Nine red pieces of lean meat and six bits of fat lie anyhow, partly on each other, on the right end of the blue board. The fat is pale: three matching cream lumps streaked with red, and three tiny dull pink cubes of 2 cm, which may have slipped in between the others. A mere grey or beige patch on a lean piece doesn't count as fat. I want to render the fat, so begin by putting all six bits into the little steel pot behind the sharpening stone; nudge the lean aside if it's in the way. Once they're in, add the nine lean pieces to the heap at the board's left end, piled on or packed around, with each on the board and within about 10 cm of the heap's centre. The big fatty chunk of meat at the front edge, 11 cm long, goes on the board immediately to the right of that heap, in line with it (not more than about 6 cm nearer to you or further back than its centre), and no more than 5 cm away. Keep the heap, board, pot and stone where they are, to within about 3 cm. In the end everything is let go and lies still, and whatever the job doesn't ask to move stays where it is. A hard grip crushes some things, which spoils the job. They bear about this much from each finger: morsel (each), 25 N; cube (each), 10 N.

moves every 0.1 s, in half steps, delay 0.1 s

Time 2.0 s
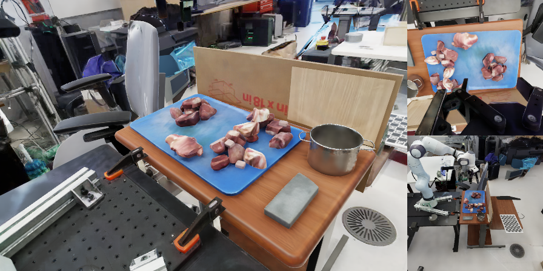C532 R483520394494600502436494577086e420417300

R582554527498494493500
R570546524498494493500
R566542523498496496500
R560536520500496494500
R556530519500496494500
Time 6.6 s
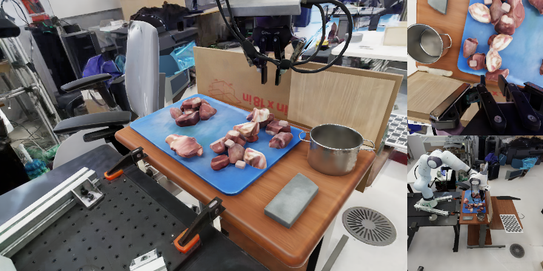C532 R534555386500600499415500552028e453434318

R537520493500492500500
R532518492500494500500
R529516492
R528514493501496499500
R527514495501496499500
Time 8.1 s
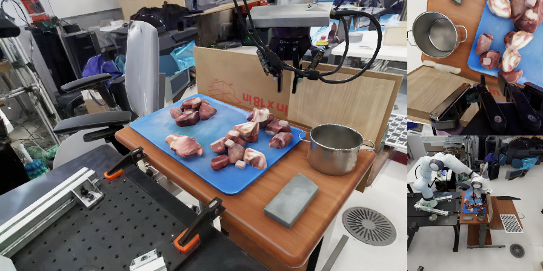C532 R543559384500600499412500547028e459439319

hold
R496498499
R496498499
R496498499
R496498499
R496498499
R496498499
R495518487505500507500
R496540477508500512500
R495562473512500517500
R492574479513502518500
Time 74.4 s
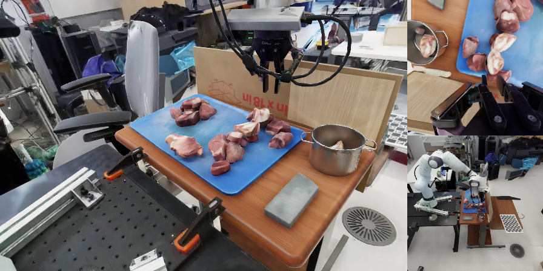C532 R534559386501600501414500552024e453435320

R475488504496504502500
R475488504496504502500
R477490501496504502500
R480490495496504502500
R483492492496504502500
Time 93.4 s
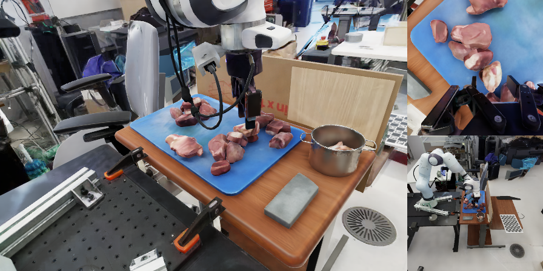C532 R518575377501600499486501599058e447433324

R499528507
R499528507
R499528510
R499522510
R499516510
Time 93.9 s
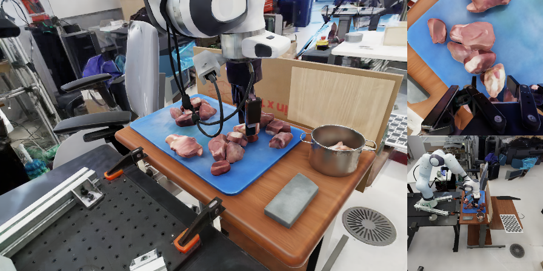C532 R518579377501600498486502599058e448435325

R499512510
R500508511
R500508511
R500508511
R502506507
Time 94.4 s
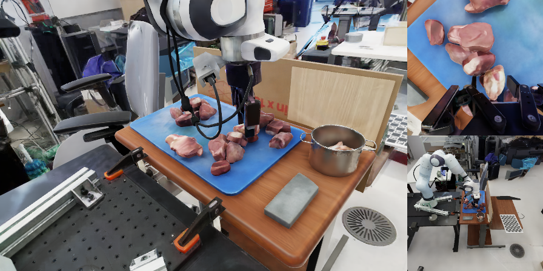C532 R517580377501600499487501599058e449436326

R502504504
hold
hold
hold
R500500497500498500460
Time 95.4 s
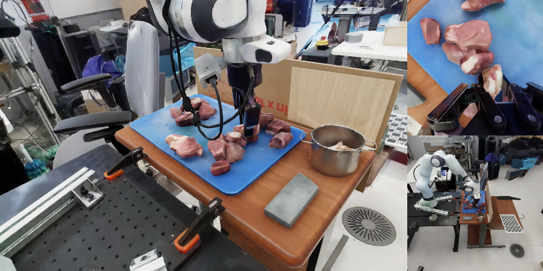C532 R518581378500600500487500599034e449436326

R499500499500500500466
R499500499500500500467
R499474499500500500467
R499446499
R501424499500498500490
R501404496
R511400483497492503490
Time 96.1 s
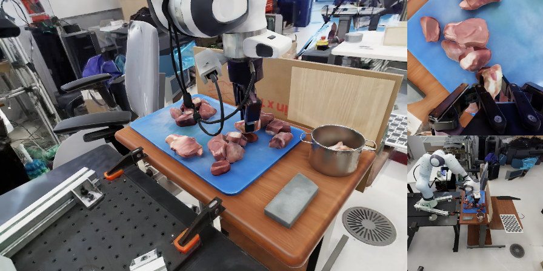C532 R519577379501600501487499599033e449435325

R523404469496488502490
R550406451494484503490
R574406438494480503490
R589404430493476502490
R598402430493476502490
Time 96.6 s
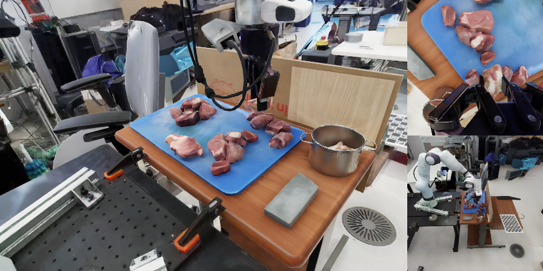C532 R527562376500600503479498598033e446430318

R569424446493482502490
R541446464493488502490
R513468480493494502490
R498482487493496502490
R494486489493498502490
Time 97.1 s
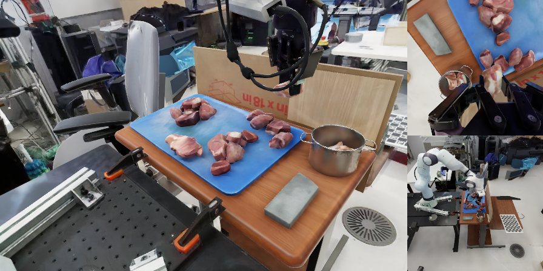C532 R539553369500600503471497596033e448429314

R494486489493498502490
R494486489493498502490
R494486489493498502490
R495486490494498500490
R495488493
R497490494
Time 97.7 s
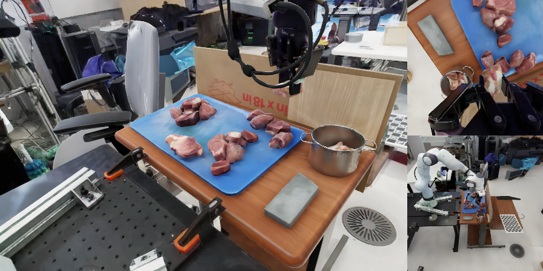C532 R538552368500600501469499595033e448429314

R498494496
hold
hold
R499504499
R497504500
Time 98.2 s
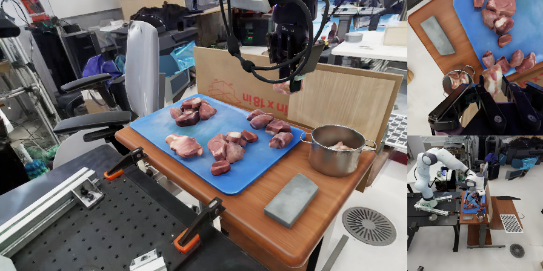C532 R538550368500600500469500595033e447429314

R497504500
R499504499
hold
hold
hold
hold
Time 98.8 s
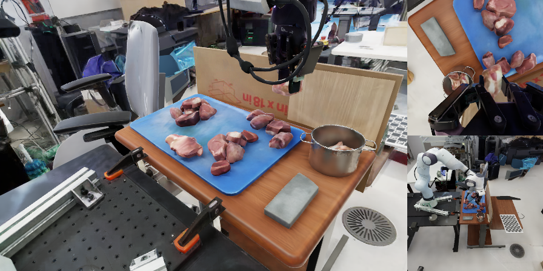C532 R538551367500600500470500595032e447429314

hold
R525508485500494500490
R550514467500488500490
R561518461500484500490
R576530453500482500490
R585540456501478501490
R579542467501480501490
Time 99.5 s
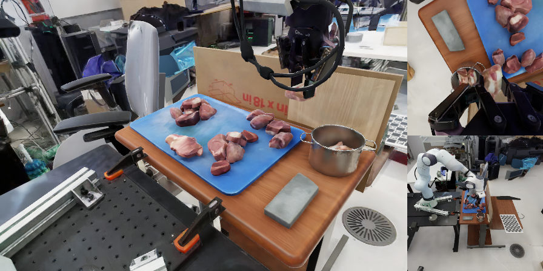C532 R544552360500600499464501593032e450430313

R577552473503480500490
R573560480504480501490
R563566490506480500490
R555570499506482500490
R541570511506488500490
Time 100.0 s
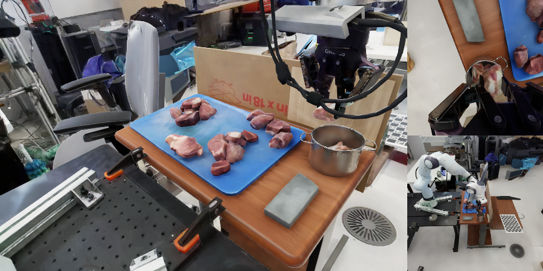C532 R554559351500600497454503589032e457435314

R530564517507492501490
R523556522508494500490
R522548520508496500490
R522540520508496500490
R522534518508496500490
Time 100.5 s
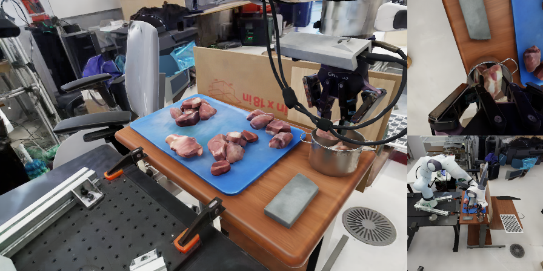C532 R555568351499600496451503587032e462440316

R522532518508498500490
R520532516508498500490
R520534516508498500490
R519530518508498500490
R519524518507498498490
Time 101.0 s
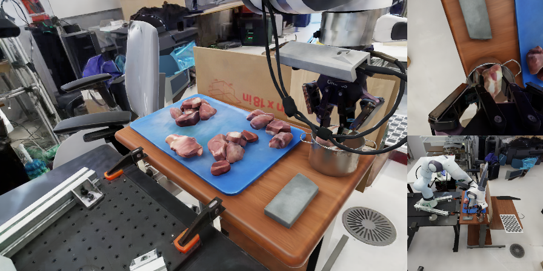C532 R556572351499600496450503587032e463441317

R519522518507498498490
R518522516508498500490
R518520516508498500490
R518520516508498500490
R515520514506498500490
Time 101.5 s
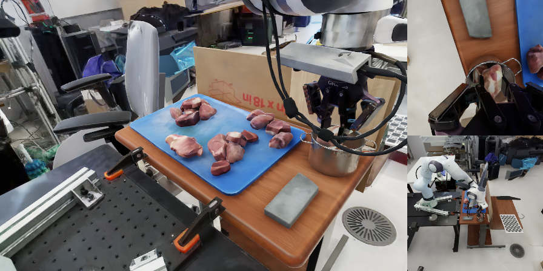C532 R557573352500600498450501586032e464442317

R512514508
R509506505
R504496504
R501490501
R499490499
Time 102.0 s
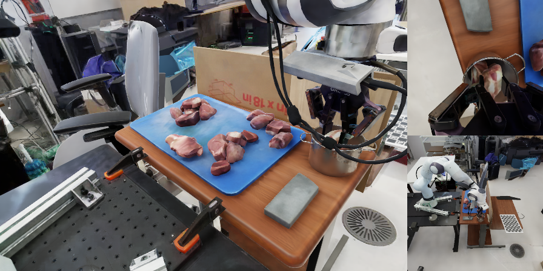C532 R559576353500600500449500586032e466445317

R494492497
R493494496
R493494496
R493494496
R493494496
R493494496
R491494495500500500514
R491494495500500500511
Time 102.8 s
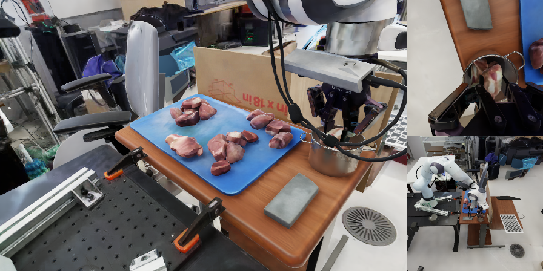C532 R559575353500600500449500586032e466444317

R490478496499500501511
R491464497500498500506
R489460500
R483462503499494501500
R462468511499490501500
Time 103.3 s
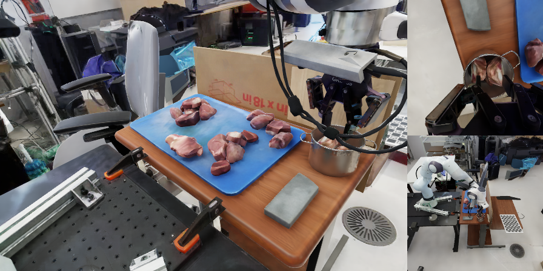C532 R558570353501600501449500586043e464442316

R444472522497486503500
R423482533496482502500
R411486537496480502500
R412492536496480499500
R412496533497480497500
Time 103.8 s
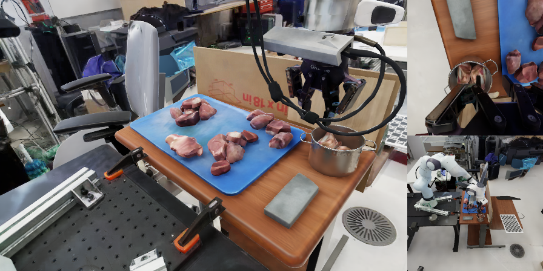C532 R548566359498600501442498581043e458437315

R415498533497480494500
R421502533497480494500
R419502534498480493500
R421502538498480493500
R426502535498480493500
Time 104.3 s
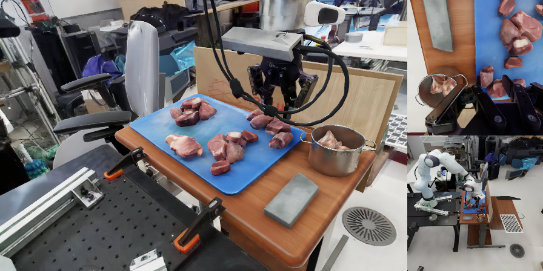C532 R531566366497600500432498573043e451431315

R447500525498486493500
R458500521500488494500
R468500517501490493500
R474500517501492493500
R477500516500492492500
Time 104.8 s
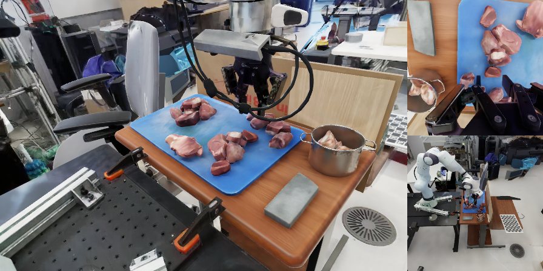C532 R519566371497600500426498567043e446429315

R479500516498492493500
R484500515498494493500
R488502513500496494500
R491502513501496493500
R493502513501496493500
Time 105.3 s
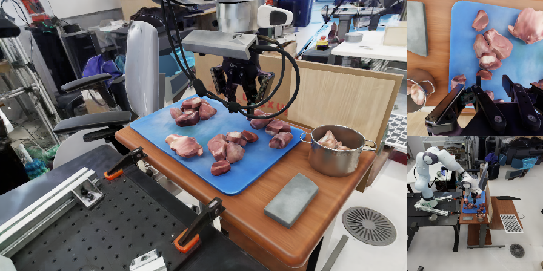C532 R514566374497600499423498564043e444428315

R493502513501496493500
R498500511500498494500
R503500508500498494500
R507500507500500494500
R507500504500500494500
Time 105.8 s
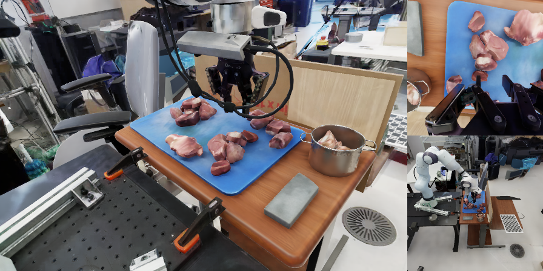C532 R512566375497600500422498562043e443427315

R507500504500500494500
R507500504500500494500
R507500504500500494500
R504502504
R503502503
hold
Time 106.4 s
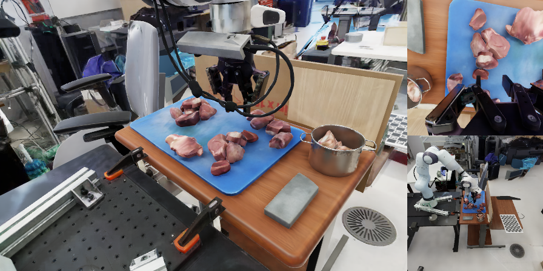C532 R513566375499600500421499562043e443427315

hold
hold
hold
hold
hold
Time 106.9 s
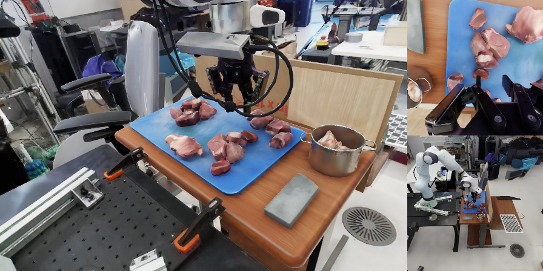C532 R513566375500600500422500562043e443427315

hold
hold
R497510494500504500531
R492518488500508500531
R489528482500514500529
R488534481500516500520
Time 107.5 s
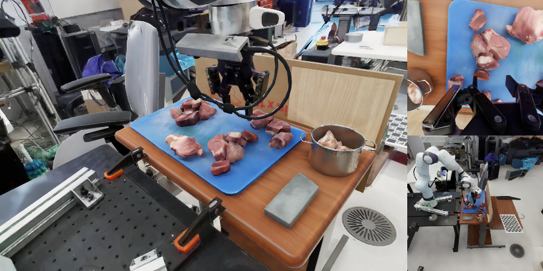C532 R512567374500600500424500565063e443427315

R490540485500516500511
R493544490500516500500
R497550497500512500500
R500550503500508500500
R502548504
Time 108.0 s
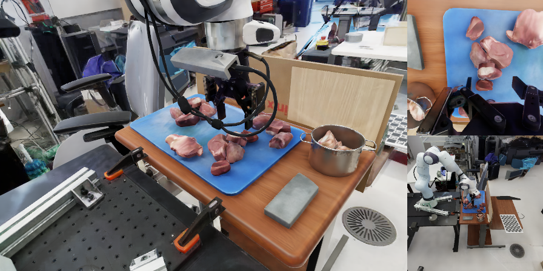C532 R511573371500600500429501570074e444428316

R503542506
R504536504
R506532505
R506530505
R507530507
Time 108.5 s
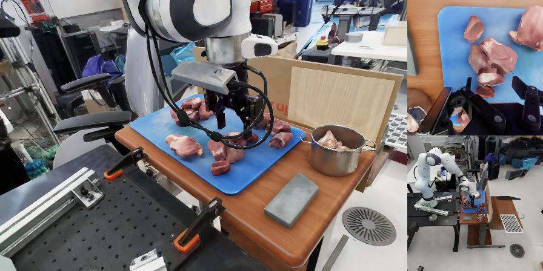C532 R510579371501600499430501571074e447431319

R507526507
R507522507
R507516507
R509512508
R509510508
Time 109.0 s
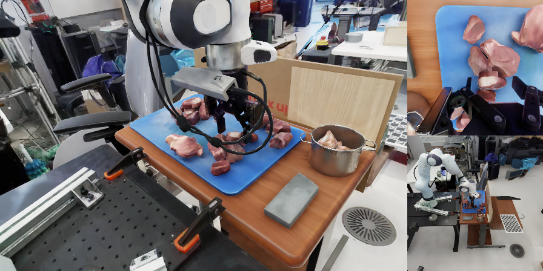C532 R510581371501600499430501571074e448432320

R509510508
R507510507
R506508505
R503506506
hold
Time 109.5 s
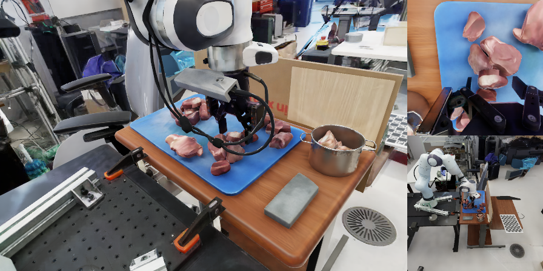C532 R511582371501600499430501571074e449433321

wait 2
R497496500
R496496499
R496496499
R497496497
R497496497
R497496497
R497496497
R497498497501500501460
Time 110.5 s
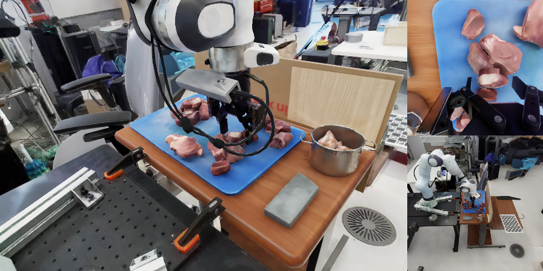C532 R511583372500600500430501572074e449433321

R497498497501500501460
R497498497500500500460
R497498497500500500460
R497498497500500500460
R497500497500500500460
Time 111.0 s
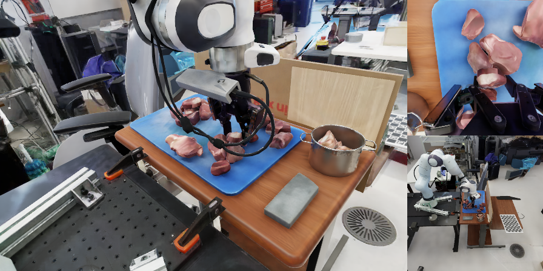C532 R511583372500600500431500572051e449433321

R497500497500500500460
R497500497500500500460
hold
R499474499
R499448499
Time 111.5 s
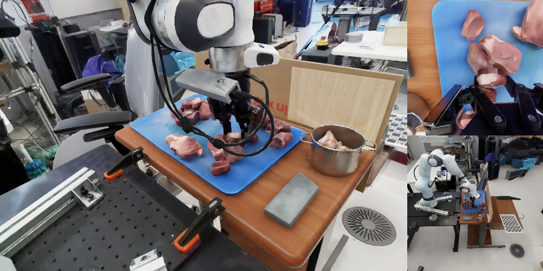C532 R511582372500600500431500572050e449433320

R499426501
R496412502
R492414514
R488422527
R482424557
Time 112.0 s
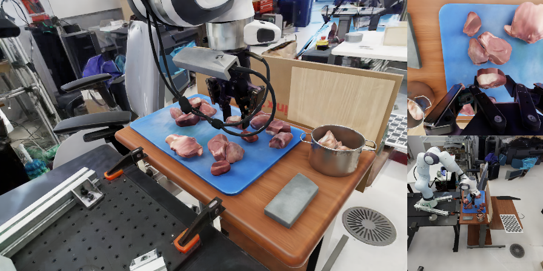C532 R511571373501600502430499572050e444428316

R478424583
R480420604496502502490
R483418612494502500490
R489418612494504500490
R491420609493504499490
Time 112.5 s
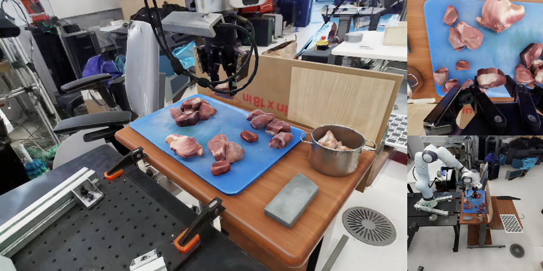C532 R505555391500600503429498571050e438425315

R499442581493504499490
R506464552493504499490
R512488525492504500490
R516502509492504500490
R514508505493504499490
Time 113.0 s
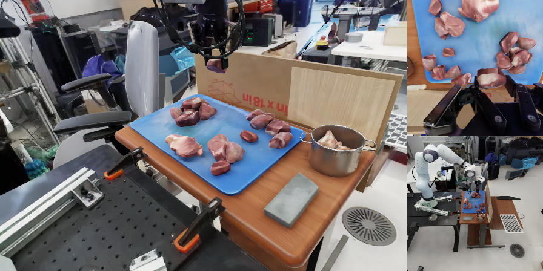C532 R503546401499600503429497571050e437425317

R516508506493504499490
R516508506493504499490
R516508506493504499490
R514508508493502499490
R510508507
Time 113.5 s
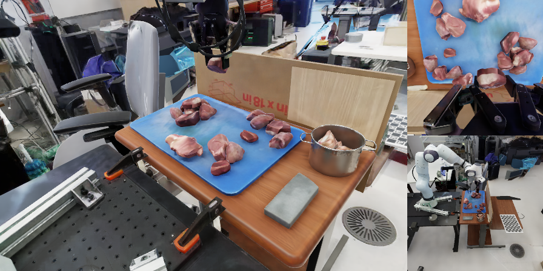C532 R504546401499600501430498571050e437426317

R506504505
R502502504
hold
R499496499
R497496497
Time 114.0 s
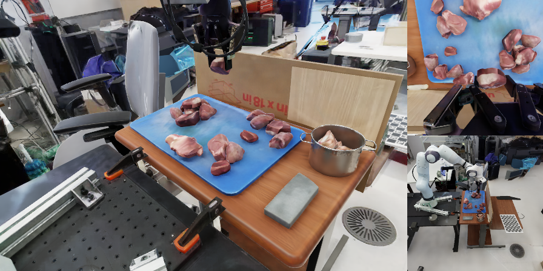C532 R506548402500600499430500572050e438427320

R497496497
R497496497
R497496497
R497496497
R497496497
R497496497
R478502518500492500490
R459508541500484500490
R447512557500480500490
R439520572500474500490
R442526577501472501490
